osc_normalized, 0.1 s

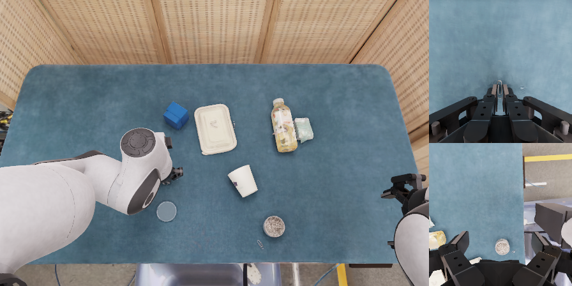R 334 -359 299, -2 0 -100, -100 1 2, 85. L 438 160 24, 0 1 -100, 22 -98 -1, 6. Camera 256 -14 853, 36 3 -93, 8 -100 0

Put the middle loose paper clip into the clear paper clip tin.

[0.000, 0.000, 0.000, 0.000, 0.000, 0.000, -1.00, -0.021, -0.060, 0.071, 0.000, 0.000, 0.000, 1.00]
